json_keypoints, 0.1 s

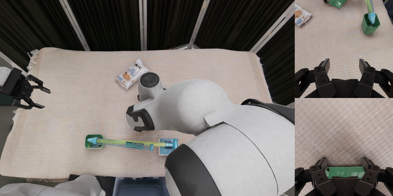R 423 12 11, 1 0 -100, -56 -83 0, 72. L 349 459 193, -2 -54 -84, -100 4 0, 60. Camera 146 -15 848, 37 5 -93, 13 -99 0
{"right": {"points": [422.5, 12.7, 130.7, 449.3, 50.1, 10.7, 397.4, -25.8, 10.7]}, "left": {"points": [352.2, 524.2, 294.0, 309.3, 460.6, 193.4, 389.2, 457.1, 193.4]}}

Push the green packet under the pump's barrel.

{"right": {"points": [401.7, 25.2, 131.7, 427.4, 63.0, 11.7, 377.5, -13.7, 11.7]}, "left": {"points": [352.2, 524.5, 293.9, 309.1, 460.9, 193.3, 389.3, 457.3, 193.3]}}
